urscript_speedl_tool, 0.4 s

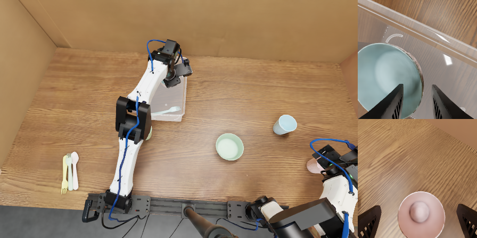R 595 731 137, 55 72 43, 61 0 -79, 93. L -16 782 518, 16 94 29, 37 21 -90, 33. Camera 862, 1 92 38, 100 -1 0

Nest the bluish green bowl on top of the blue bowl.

speedl(in_tool([0.000, 0.000, 0.000, 0.00, 0.00, 0.00]), a=5) # right
rq_move(1) # right
speedl(in_tool([0.072, 0.212, -0.120, -0.31, -0.09, -0.33]), a=5) # left
rq_move(140) # left
